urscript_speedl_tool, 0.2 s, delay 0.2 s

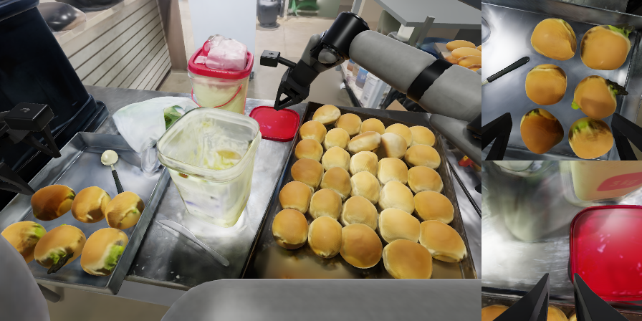R 102 356 562, -46 88 13, 27 0 96, 21. L -363 319 289, 34 94 0, 4 -1 -100, 87. Base. Camera 500, 0 71 70, 100 0 0

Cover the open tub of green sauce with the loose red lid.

speedl(in_tool([-0.033, 0.041, 0.076, -0.03, -0.04, -0.02]), a=5) # right
rq_move(195) # right
speedl(in_tool([0.002, 0.000, 0.000, 0.00, 0.00, 0.00]), a=5) # left
rq_move(5) # left
set_base([0.000, 0.000, 0.00])
